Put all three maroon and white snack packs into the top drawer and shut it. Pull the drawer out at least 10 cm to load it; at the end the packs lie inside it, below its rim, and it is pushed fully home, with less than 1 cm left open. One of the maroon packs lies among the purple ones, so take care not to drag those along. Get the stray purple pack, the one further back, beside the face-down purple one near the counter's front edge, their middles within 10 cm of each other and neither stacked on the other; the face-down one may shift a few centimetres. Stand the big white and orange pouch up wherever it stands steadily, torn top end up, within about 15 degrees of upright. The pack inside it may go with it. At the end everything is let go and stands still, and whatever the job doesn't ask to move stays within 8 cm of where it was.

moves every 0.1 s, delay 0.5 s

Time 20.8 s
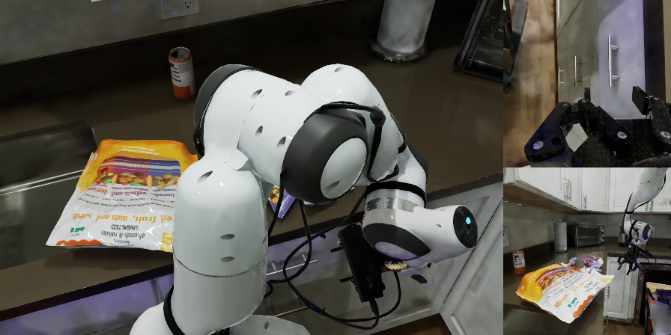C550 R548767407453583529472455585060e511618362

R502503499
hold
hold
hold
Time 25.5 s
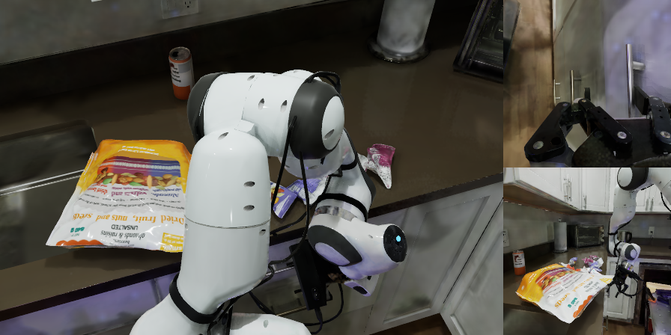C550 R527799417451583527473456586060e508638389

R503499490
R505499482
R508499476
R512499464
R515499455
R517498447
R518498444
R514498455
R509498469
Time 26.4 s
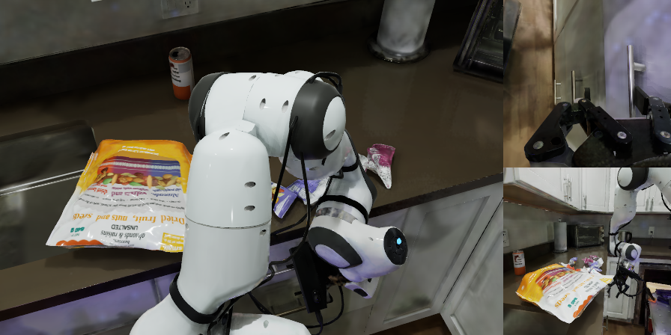C550 R527799415451583527473456585060e509638389

R505483483
R502469493
R508452502
R515439509
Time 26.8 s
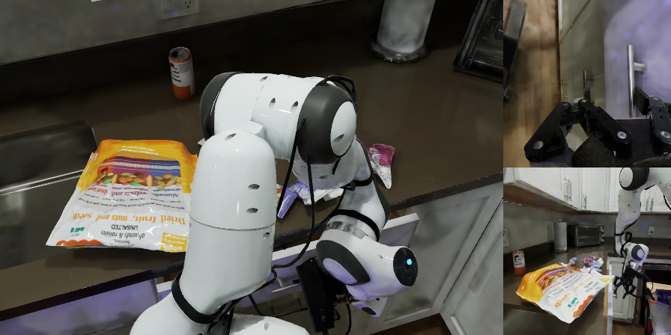C550 R531799405452583528473456585060e512637387

R523434515
R528434519
R530437520
R531440520
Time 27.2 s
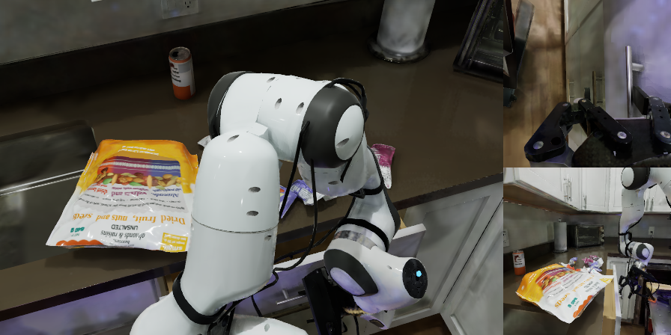C550 R533797399452583527472456585060e514634384

R521458515499501503500
R510474509498501503500
R501489503497501503500
R497496499496500503500
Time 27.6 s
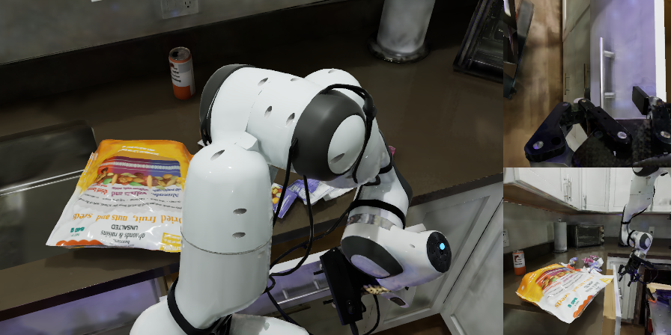C550 R542780403453584527471456585060e512624372

R497498499496500503500
R497498499496500503500
R499498500497500502500
hold
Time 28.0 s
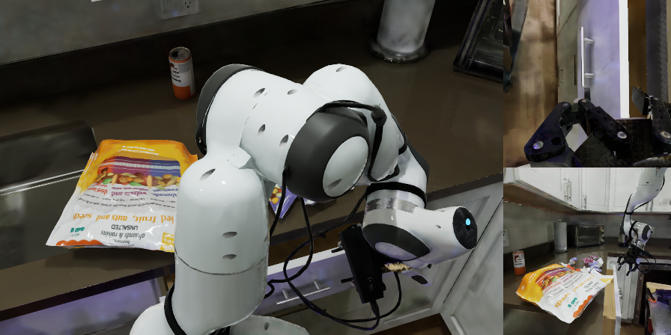C550 R549768407454583530472454584060e511618363

hold
R502501500
R502502499
R501503499
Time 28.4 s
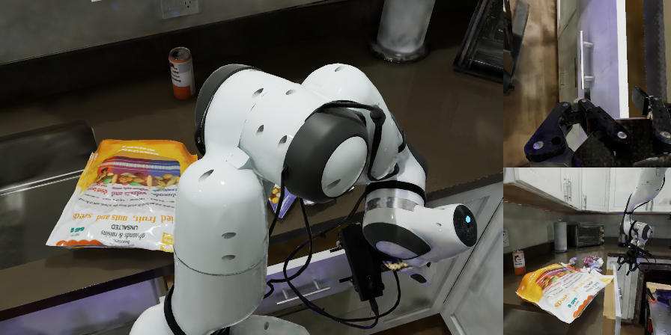C550 R548768407452583528473455585060e511618363

R500502499
hold
hold
hold
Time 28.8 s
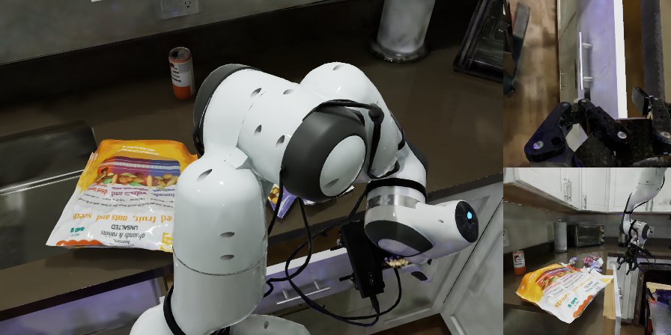C550 R548767407451583527473456586060e511618363

hold
R501500508
R503501516
R505502527
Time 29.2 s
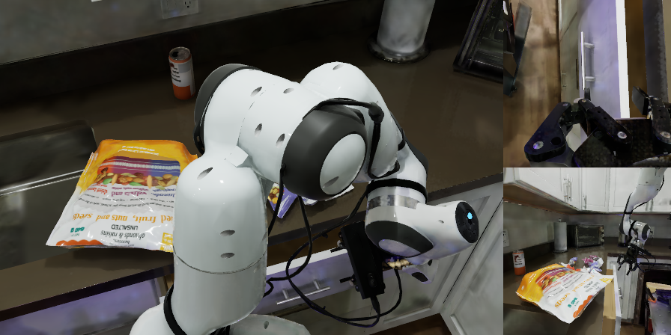C550 R549768407451583527473457586060e511619364

R506504535
R504506529
R502506519
R503518511
R505527507
R507536506
R509543506
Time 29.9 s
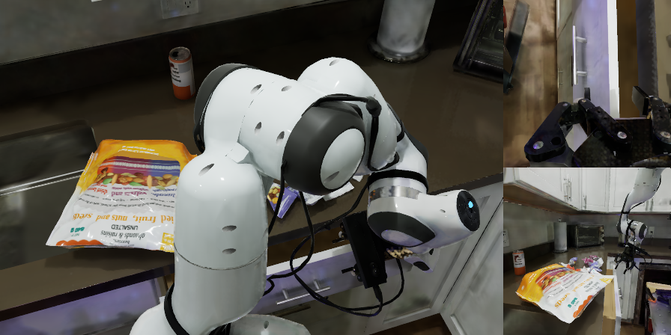C550 R550767413451583527472456585060e511620366

R509534504
R507523504
R507512500502500499500
R508504497502500498500
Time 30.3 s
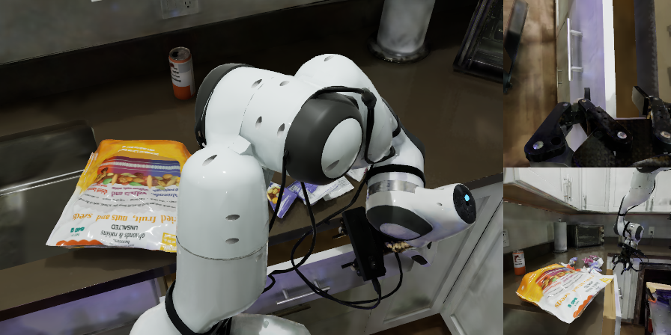C550 R551770416452584526473458586060e511623371

R509502492501501497500
R511502488500501496500
R514502480498501495500
R518502473496502493500
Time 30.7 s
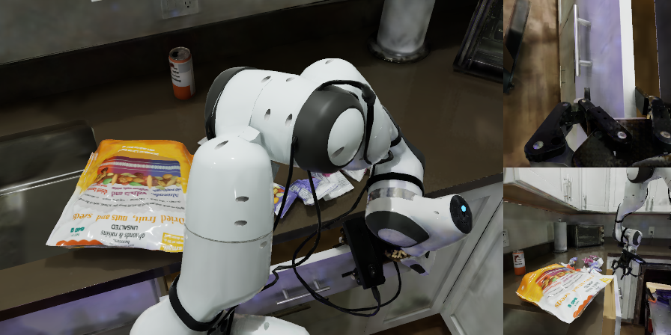C550 R552779417451584524473459587060e513629379

R523502461493502490500
R528502451491503488500
R532502444489504485500
R534502440488505484500
R534502440488505484500
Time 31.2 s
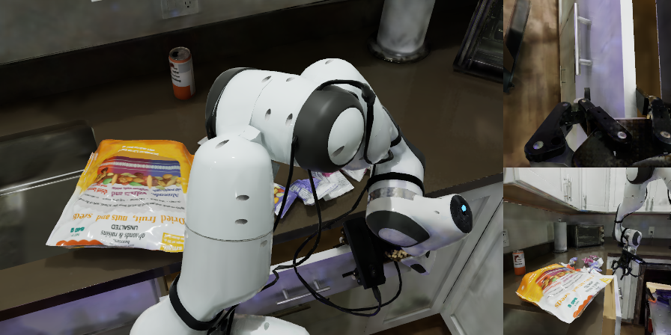C550 R552780416451584524472459587060e513630379

R531502441488505485500
R523501455491504488500
R514500470494503492500
R505482484497502495500
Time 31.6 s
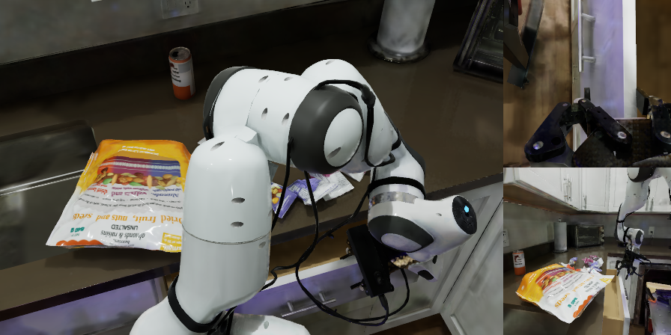C550 R557780408457589518470467589061e512628378

R500464493499502497500
R497443504
R494428513503502499500
R490422524506502501500
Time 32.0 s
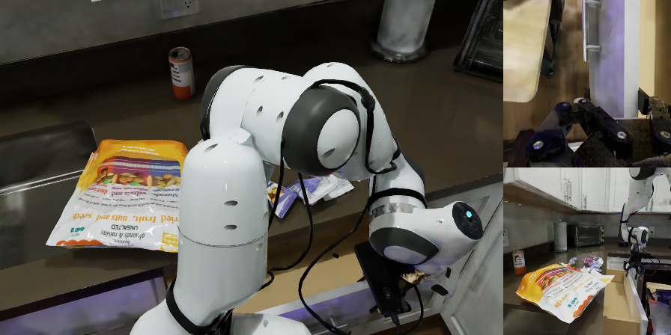C550 R565780394468594509469480593060e511626375

R486421532507503503500
R484444526507503503500
R485466517507503503500
R487484508505502503500
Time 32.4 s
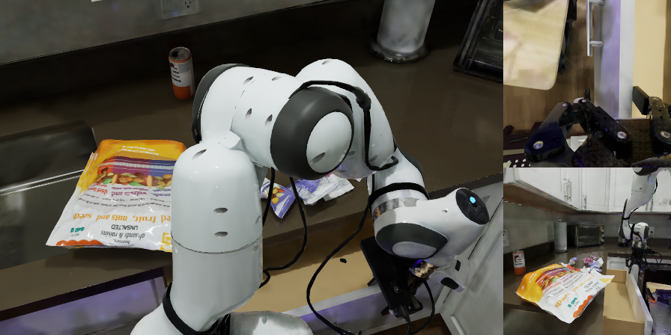C550 R569772391473596502468489594060e509622370

R488495502503501503500
R489499500
R490500500
R492499501
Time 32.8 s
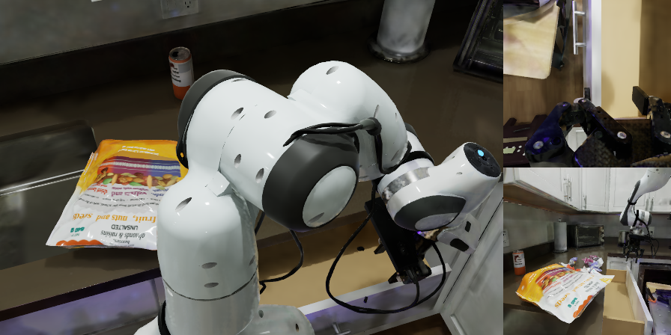C550 R570752398474596504469487594060e507613351

R495498502
R497497502
R499497501
R501499500
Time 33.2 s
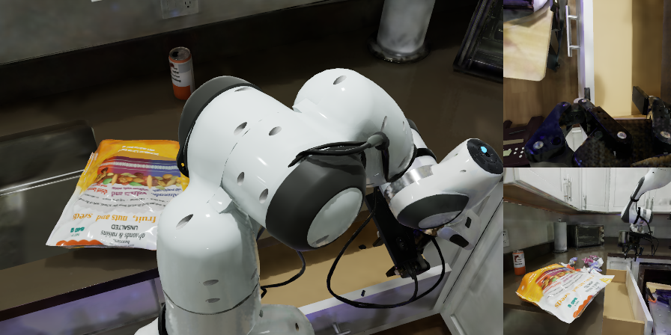C550 R568750399472596506470485594060e508611345

R502500500
R502501499
R502501499
R502501500
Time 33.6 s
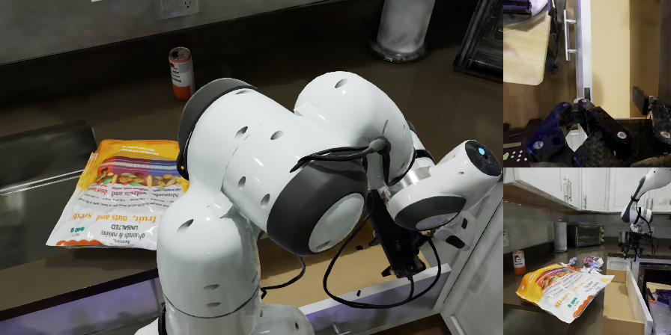C550 R566750400471595508470483594060e508611344

R502501500
R502501500
R502501500
R502501500
R501498508501492498525
R501495516502484497525
R500492524503477497522
R500490529503473497513
R501490529502471497500
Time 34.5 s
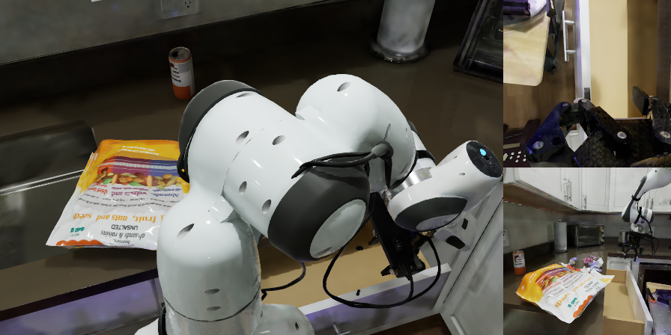C550 R566749400471595509471482594060e508611343

R501491528501470498500
R501492527501470498500
R501493527501470498500
R501495528501470498500
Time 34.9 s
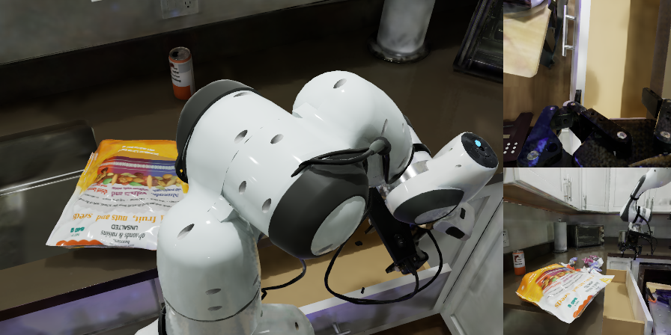C550 R566748404472596508458481589084e508611344

R501495528501470498500
R501496528501470498500
R500496528501470498500
R500497528500470498500
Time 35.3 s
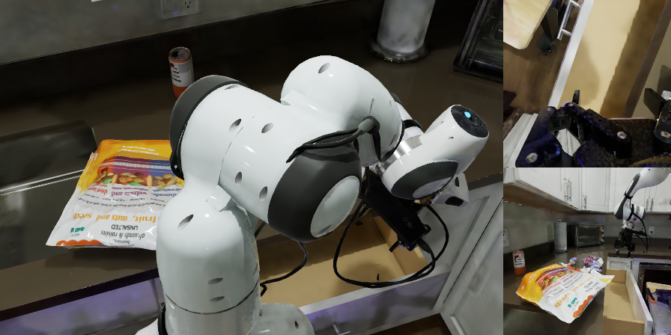C550 R565745412474596504435479573086e506612348

R500498528500470498500
R501499529500470498500
R501500529501470498500
R502500528501470498500
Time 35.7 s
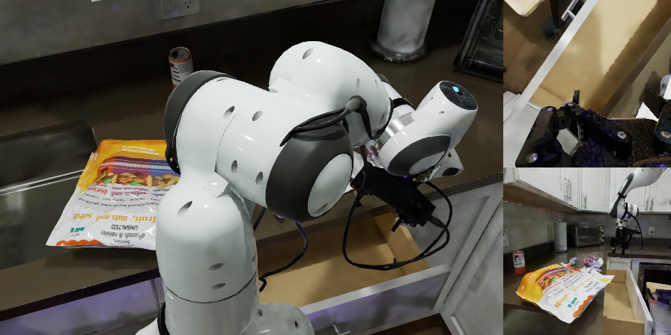C550 R565742421477597501417480552086e504613353

R502501528500470499500
R502502528500471499500
R502502529500471499500
R502504529500470499500
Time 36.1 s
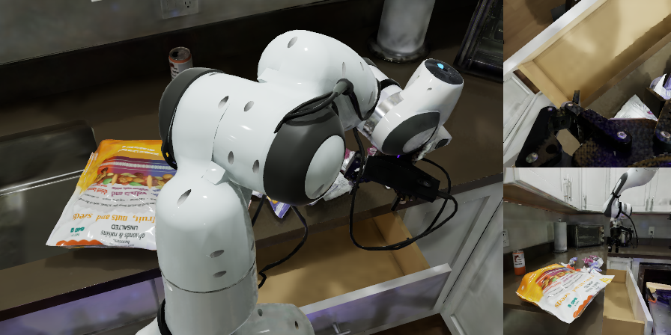C550 R565741430481598498405482527086e503615358

R501504529500470499500
R501505530500470499500
R501506530500470499500
R501506530501470499500
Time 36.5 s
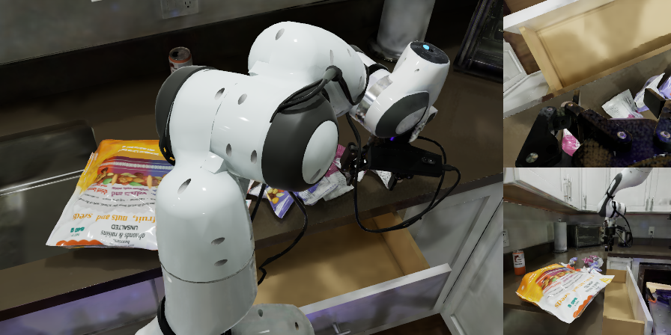C550 R564739438486599496401486499086e501617363

R501507531501470499500
R501507531501470499500
R502507532501470498500
R502508533501470498500
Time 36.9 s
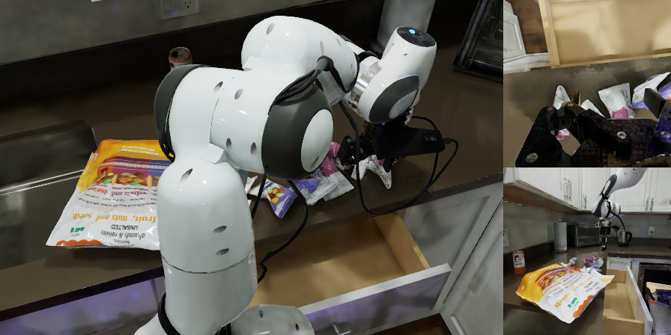C550 R564739447490599496405489472086e501619368

R502508534502470498500
R502509533502472498500
R503509530501475498500
R503510526501478499500
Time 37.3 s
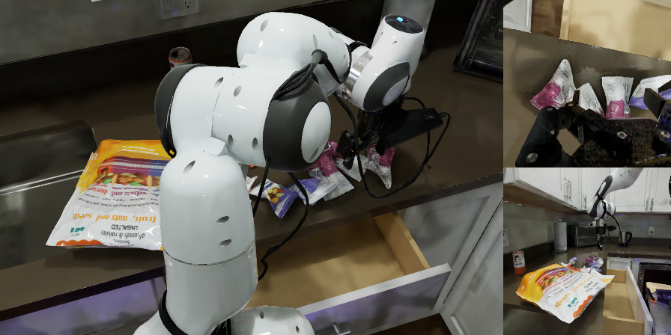C550 R563738455494600496416493446086e501621372

R503510519500484500500
R502510516500487500500
R502509515500488500500
R501509515501487500500
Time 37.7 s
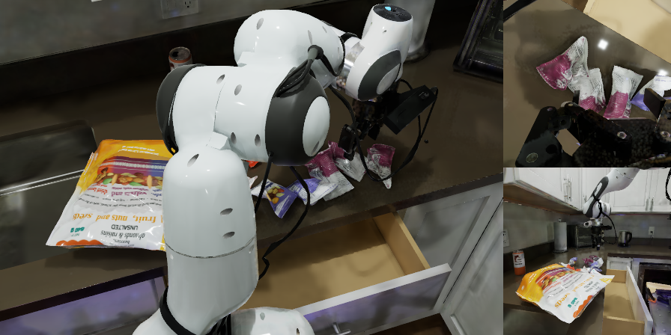C550 R563738464498600497433497426086e501624375

R501509516501487500500
R501510516501487500500
R501510515500488501500
R501510512500491501500
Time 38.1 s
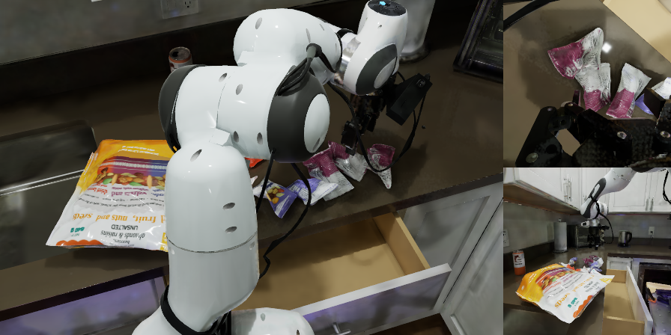C550 R563738468500600498444499417086e501626377

R501510509499494501500
R500510507499496501500
R500510506499496501500
R499510506499496501500
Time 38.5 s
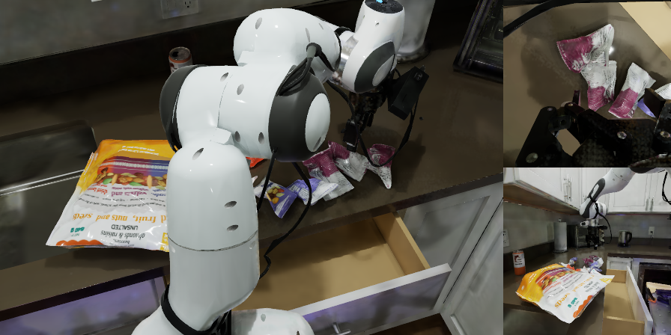C550 R563738471501600500452501412086e501626378

R499509505499496502500
R500508505499497501500
R500506503
R500503502
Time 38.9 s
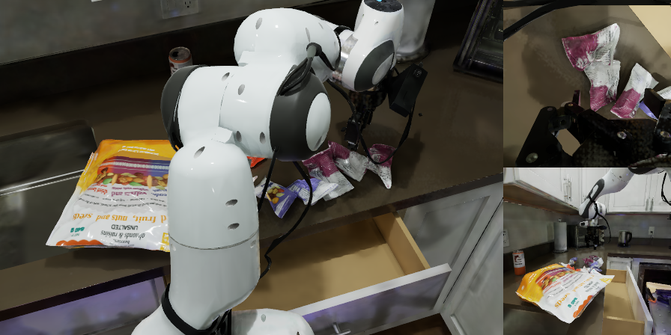C550 R563738473502600500455501411086e501627379

hold
R498498500
R497498499
R497498498
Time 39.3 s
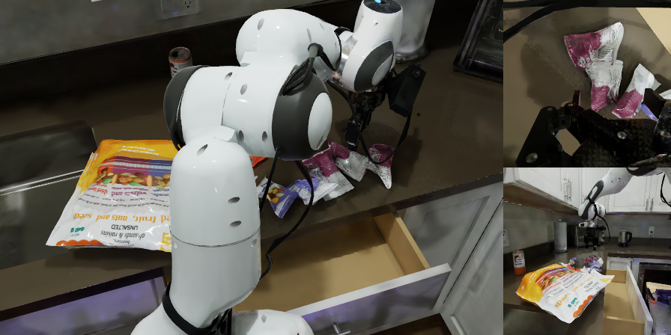C550 R563740474502600500458500409086e502628380

R497499498
R498499498
R498499499
R499499499
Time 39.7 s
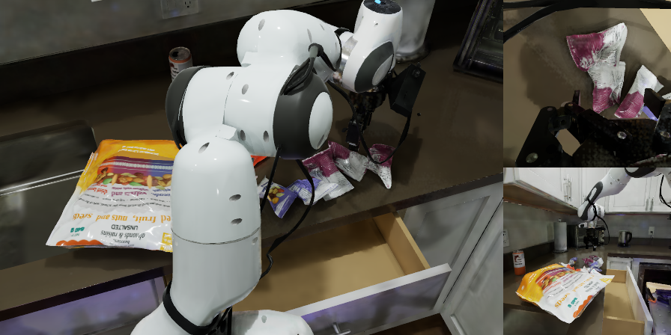C550 R564741474502600499459500409086e502629381

R499499499
R499499499
R499513498500504501500
R499527498500507501500
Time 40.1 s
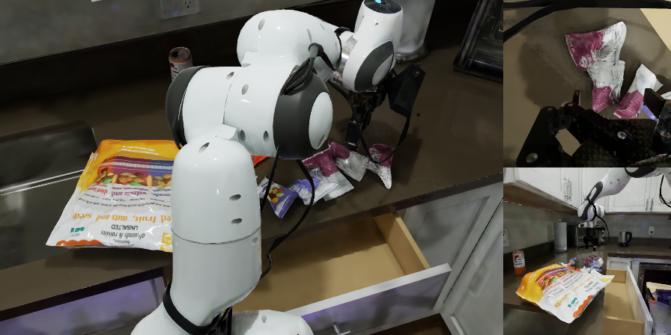C550 R563741474501600499458500409086e502629381

R499529497500507500500
R501536498500506499500
R502537501501505498500
R502535502501504497500
R503526502501504497500
R503522503501503497500
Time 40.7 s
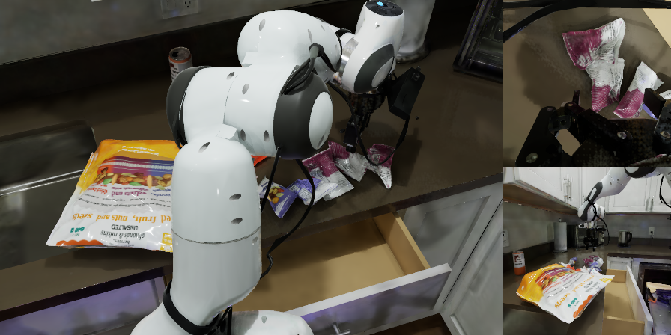C550 R562743474499600499456499410086e503630382

R503519503501503498500
R503518503502503498500
R504518503502503498500
R504517502502503498500
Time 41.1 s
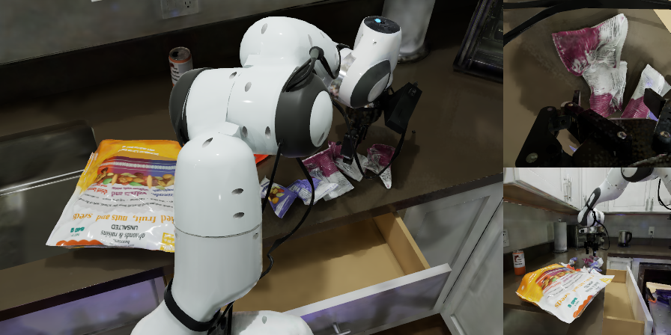C550 R562752473499600498454498411086e503632385

R504517502501502498500
R503517502501502498500
R503515502501502497500
R504512502501501497500
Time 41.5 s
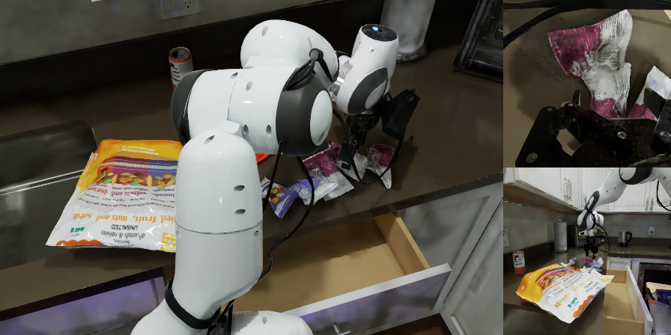C550 R562756473499600498454498411086e503634386

R504509502501501497500
R503507502502502498500
R503506503502502498500
R503506502501501498500
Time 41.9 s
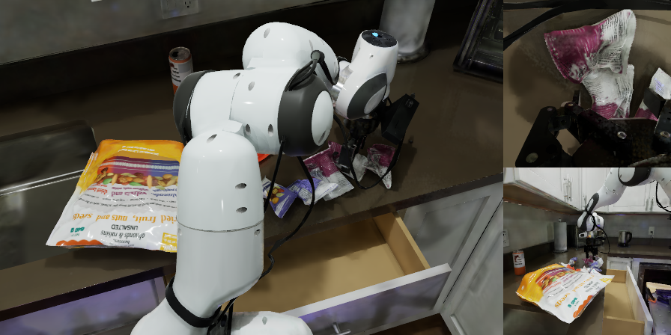C550 R562759473498600498453498412086e504635388

R503506501
R502505500
R501503500
hold
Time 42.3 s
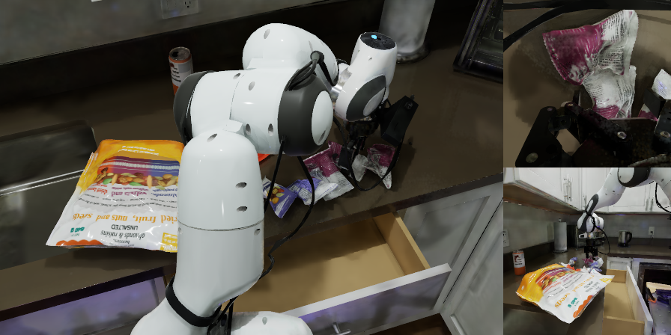C550 R562760473499600498453498412086e504636388

hold
hold
hold
hold
